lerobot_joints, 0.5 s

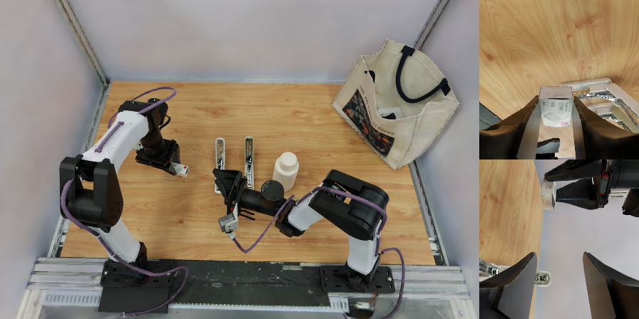R joints 57 108 32 74 -16 -87, 245 89 138, 29 96 -6, 9 4 100, 50. L joints -9 97 77 -70 0 -84, 290 226 122, -1 0 -100, 97 -25 -1, 30. Camera -174 10 970, 50 2 -86, 2 -100 -1
{"right_j1.pos": 56.6, "right_j2.pos": 108.2, "right_j3.pos": 31.5, "right_j4.pos": 73.9, "right_j5.pos": -16.4, "right_j6.pos": -86.8, "right_grip.pos": 55, "left_j1.pos": -8.8, "left_j2.pos": 96.8, "left_j3.pos": 76.8, "left_j4.pos": -69.6, "left_j5.pos": 0.0, "left_j6.pos": -84.1, "left_grip.pos": 33}

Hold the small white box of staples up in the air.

{"right_j1.pos": 58.1, "right_j2.pos": 115.7, "right_j3.pos": 40.3, "right_j4.pos": 75.0, "right_j5.pos": -17.4, "right_j6.pos": -89.6, "right_grip.pos": 54, "left_j1.pos": -8.8, "left_j2.pos": 96.8, "left_j3.pos": 76.8, "left_j4.pos": -69.5, "left_j5.pos": 0.0, "left_j6.pos": -84.1, "left_grip.pos": 30}
